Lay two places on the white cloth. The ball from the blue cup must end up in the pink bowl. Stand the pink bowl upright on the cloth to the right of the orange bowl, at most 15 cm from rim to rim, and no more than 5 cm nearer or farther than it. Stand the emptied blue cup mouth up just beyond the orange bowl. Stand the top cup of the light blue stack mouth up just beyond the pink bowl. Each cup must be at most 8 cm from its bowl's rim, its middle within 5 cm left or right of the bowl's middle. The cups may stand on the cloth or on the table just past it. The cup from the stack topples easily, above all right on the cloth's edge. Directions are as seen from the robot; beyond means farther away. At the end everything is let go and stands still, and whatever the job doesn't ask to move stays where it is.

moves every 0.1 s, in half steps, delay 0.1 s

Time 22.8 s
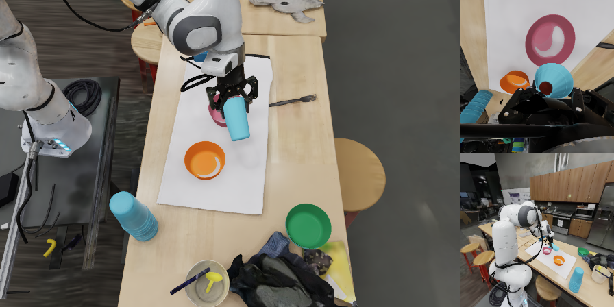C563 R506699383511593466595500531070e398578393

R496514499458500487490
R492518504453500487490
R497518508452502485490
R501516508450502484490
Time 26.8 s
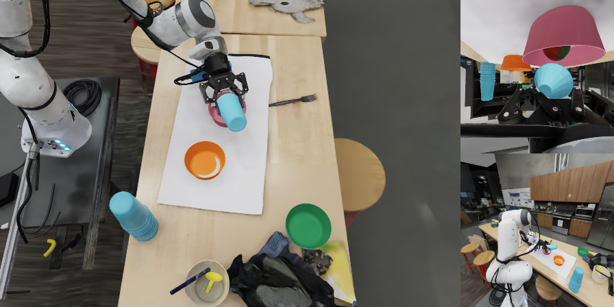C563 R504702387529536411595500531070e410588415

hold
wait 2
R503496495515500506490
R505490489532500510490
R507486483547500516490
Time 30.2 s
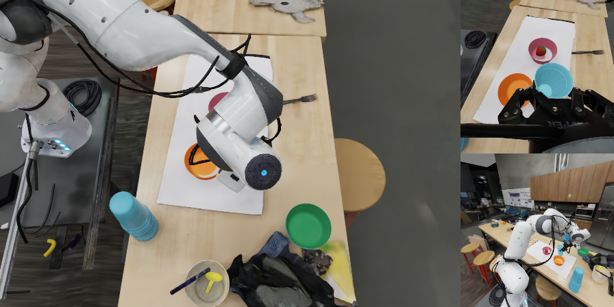C563 R509700362490577563599500516070e423595376

R535530488518500503490
R531528490514500500490
R529528494510500500490
R526528498508500499490
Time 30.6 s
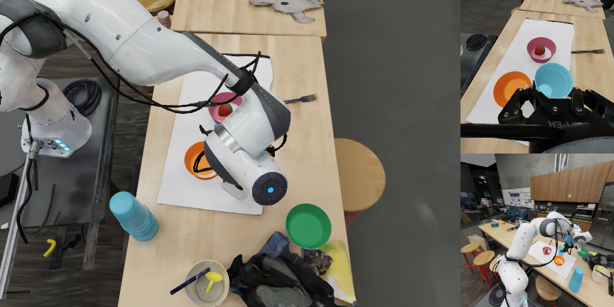C563 R511703361488574567599501516070e427599373

R523522499507500497490
R523520499507502497490
R523518499507502497490
R524516497507502497490
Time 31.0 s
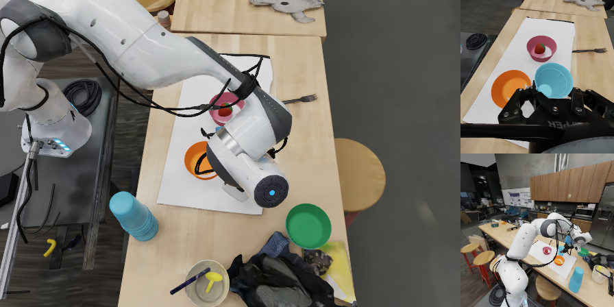C563 R511705361487573567599502517070e428601372

R522516496507502497490
R522514496507502497490
R522512496507502497490
R524512497507502497490
R524512497507502497490
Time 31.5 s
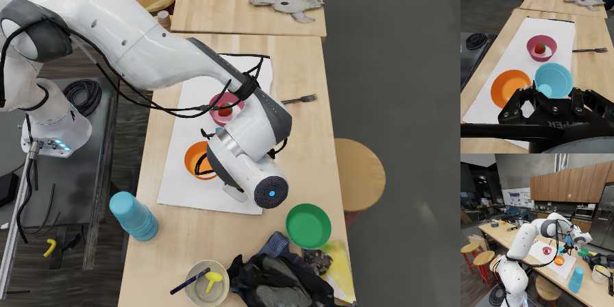C563 R511705361488573567599501517070e429601372

R518512498
R511510498
R506504499
R503504500
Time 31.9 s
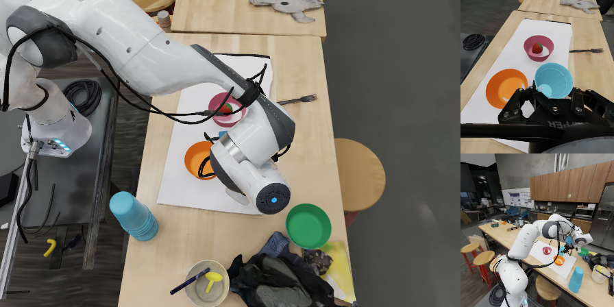C563 R513706361489571569599500516070e430604371

R502504501
R500504500
R499504502
R499504502
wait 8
R500502500497502500519
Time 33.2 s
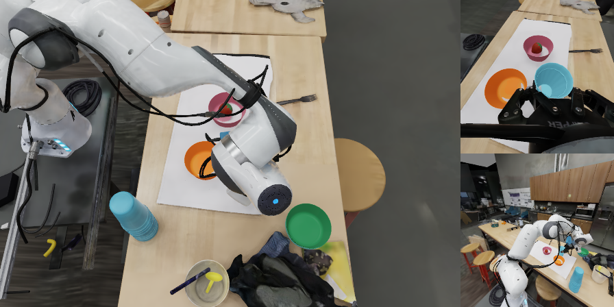C563 R514707361489571570599500516070e430604371

R498502499497502500518
R498502499497502500518
R498498499500500500512
R500462483
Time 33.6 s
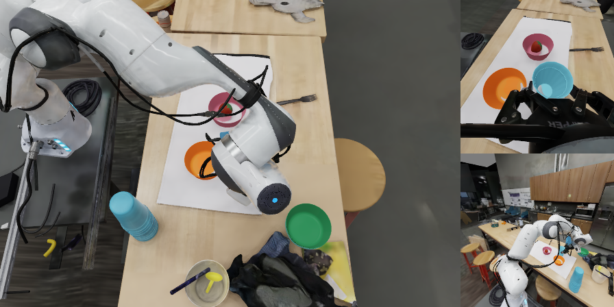C563 R514708361489572569599500516087e431604371

R500432466
R493396448503502500500
R480368435506506499500
R447360426512512496500
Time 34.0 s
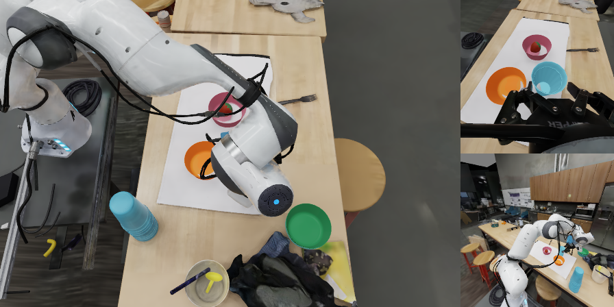C563 R515703357491572569599498515088e429603370

R419362423519518494500
R395370426524522490500
R382378434529526486500
R376382444533528481500
